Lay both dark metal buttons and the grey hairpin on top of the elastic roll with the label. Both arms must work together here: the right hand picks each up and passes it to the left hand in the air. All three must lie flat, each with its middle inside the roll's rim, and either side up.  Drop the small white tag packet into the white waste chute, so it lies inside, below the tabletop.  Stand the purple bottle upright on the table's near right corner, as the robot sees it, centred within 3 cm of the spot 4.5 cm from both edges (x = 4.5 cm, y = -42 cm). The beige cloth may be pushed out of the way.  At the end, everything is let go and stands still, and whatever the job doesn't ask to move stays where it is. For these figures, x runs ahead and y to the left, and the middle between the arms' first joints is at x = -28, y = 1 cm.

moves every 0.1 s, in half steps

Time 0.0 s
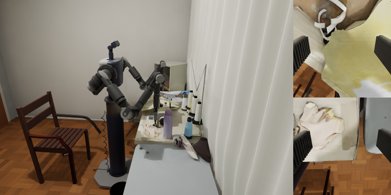C520 R519667589497600500490500401075e477645567 L542678798497600504558505419075e497656780

R504502496498498498500e497498494
R513504485493496495500e491490475
R521510470489492491500e481480452
R523518453485488489500e469470429
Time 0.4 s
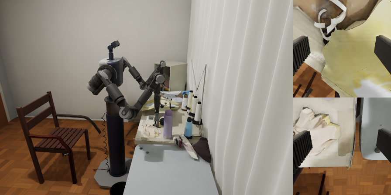C520 R523670586502600496495496400075e474643561 L542678798497600504558505419075e497656780

R519526444483486492500e457458414
R508538437485484495500e446448403
R491550433488486499500e431440396
R467560429492492503500e419430396
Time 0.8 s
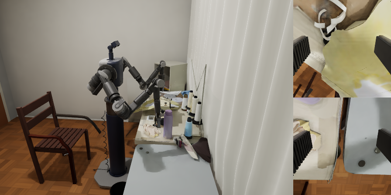C520 R524679576507599489507488401075e462633542 L542678798497600504558505419075e497656780

R443568427497498506500e408426401
R420570428501504510500e401422409
R405568433507510513500e398422424
R399560438509516513500e399426438
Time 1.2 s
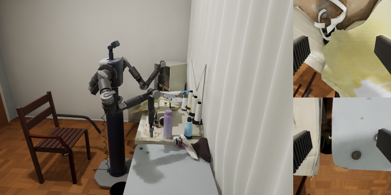C520 R508694565500600493504493400075e443618525 L542678798497600504558505419075e497656780

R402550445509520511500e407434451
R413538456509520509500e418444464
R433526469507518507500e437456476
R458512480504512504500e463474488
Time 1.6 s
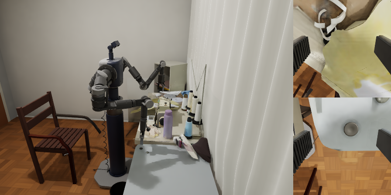C520 R492702559493600500492500400075e429608518 L542678798497600504558505419075e497656780

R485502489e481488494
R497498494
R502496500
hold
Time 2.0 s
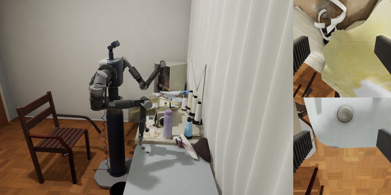C520 R491702558493600501491500400075e427607518 L542678798497600504558505419075e497656780

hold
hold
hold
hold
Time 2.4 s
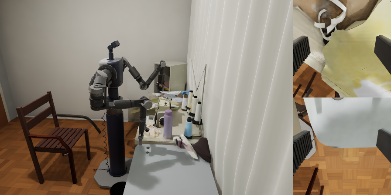C520 R491702558493600501491500400075e427607518 L542678798497600504558505419075e497656780

hold
R510504499500500500460 L500500500500500500460
R518508500500500500460 L500500500500500500460
R520508502500500500469 L500500500500500500460
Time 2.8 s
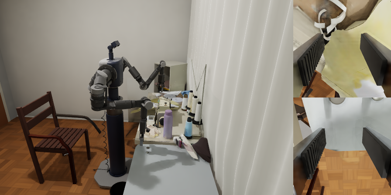C520 R493703558493600501490500401038e429608518 L542678798497600504558505419036e497656780

R519508504500500500489 L500500500500500500477
R517506504500500500505
R516506502
R512506501
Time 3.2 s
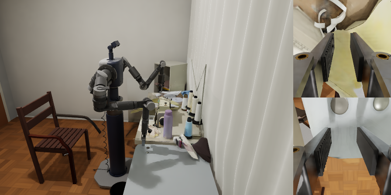C520 R496704558493600501490500401033e432609519 L542678798497600504558505419021e497656780

R512504501
R512504501e512494503
R510504503e512492503
R510502501
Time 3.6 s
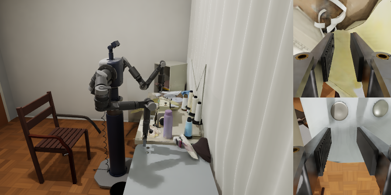C520 R498705558493600500490500401033e434609520 L542678798497600504558505419021e497656780

R510502501
R508502501 Le501504512
R508502501 Le501504512
R506502501
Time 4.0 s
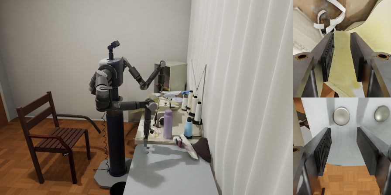C520 R500706558493600501490500401033e435610520 L542678798497600504558505419021e497656781

R506502501
R506502501
R506502499
R504502500
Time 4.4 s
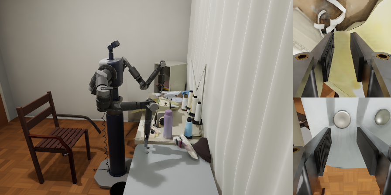C520 R501706558493600501490500401033e436610521 L542678798497600504558505419021e497656781

R504502502
R504502502
R504502502
R504502500
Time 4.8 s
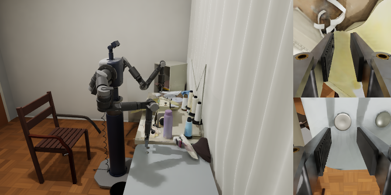C520 R502706558493600501490500401033e437610521 L542678798497600504558505419021e497656781

R506502499e506490501
R506502501e508490501
R506500499
R504500500
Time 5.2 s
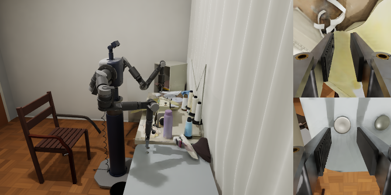C520 R503707558493600501490500401033e438609521 L542678798497600504558505419021e497656781

hold
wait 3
R500506500
R500510502
R500510502
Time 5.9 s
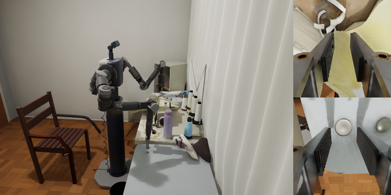C520 R504707558494600501490500401033e438610521 L542678798497600504558505419021e497656781

R500508500
R498508500
R498508500
R498508500
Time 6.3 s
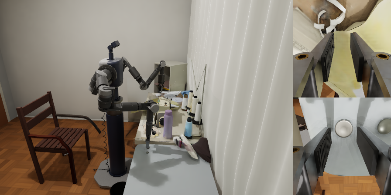C520 R503709558494600501490500401033e438610521 L542678798497600504558505419021e497656781

R498506500
R500506500
R500506500
R500506502
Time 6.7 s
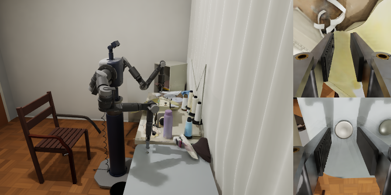C520 R504710559494600501490500401033e438611522 L542678798497600504558505419021e497656781

R498506500
R498506500
R498506500
R500506500
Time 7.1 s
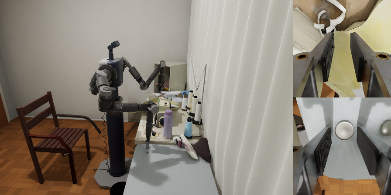C520 R503711559494600501490500401033e438611522 L542678798497600504558505419021e497656781

R500504500
R500504500
R500504500
R498504500
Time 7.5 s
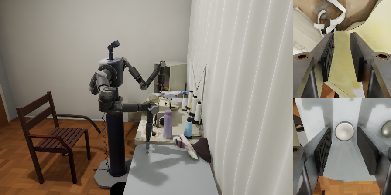C520 R504712559494600501490500401033e438611522 L542678798497600504558505419021e497656781

hold
hold
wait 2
R500500500500500500494
R500500500500500500494
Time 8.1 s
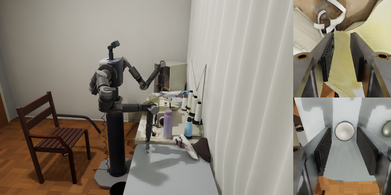C520 R503712559494600501490500401030e438611522 L542678798497600504558505419021e497656781

R500500500500500500488
R500500500500500500491
R500500500500500500494
hold
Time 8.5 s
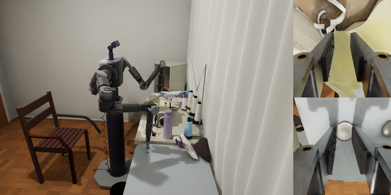C520 R503712559494600501490500401020e438611522 L542678798497600504558505419021e497656781

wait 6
R500500500500500500515
R500500500500500500515
R500500500500500500512
hold
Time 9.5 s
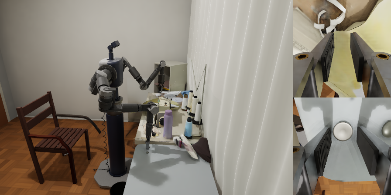C520 R503712559494600501490500401033e438611522 L542678798497600504558505419021e497656781

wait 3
R500502500
R498504500
R498504500
R498504498
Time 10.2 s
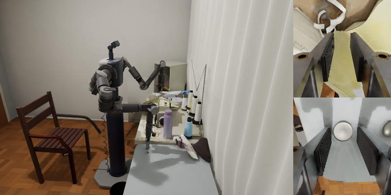C520 R503712559494600501490500401033e438612522 L542678798497600504558505419021e497656781

R498504498
R498504500
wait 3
R498502500500500500494
R498502500500500500494
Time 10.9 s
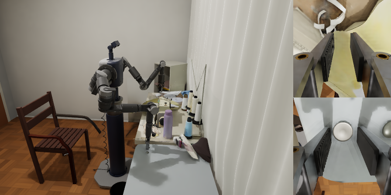C520 R503712559494600501490500400031e438611522 L542678798497600504558505419021e497656781

R498502500500500500488
R496502498500500502490
R498498498500500502492
R496498498500500502495
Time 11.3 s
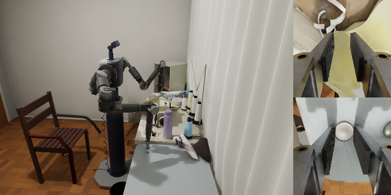C520 R503712559494600501490501400024e438612522 L542678798497600504558505419021e497656781

R498496500500500500495
R500498500500500500495
R500500500500500500505
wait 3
R498488500
R496476500
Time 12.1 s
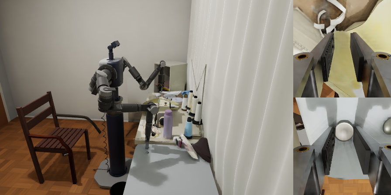C520 R502711559493600501491500400024e438611521 L542678798497600504558505419021e497656781

R494472501
R494474501
R492476499500490500500
R490474499500480500500
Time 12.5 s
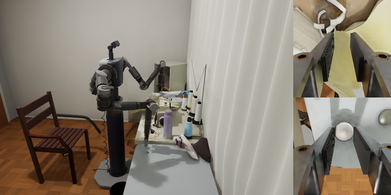C520 R500706559492600501496500400024e436609521 L542678798497600504558505419021e497656781

R490474501500480498500
R488476501500480498500
R486476499500478500500
R488478499500480500500
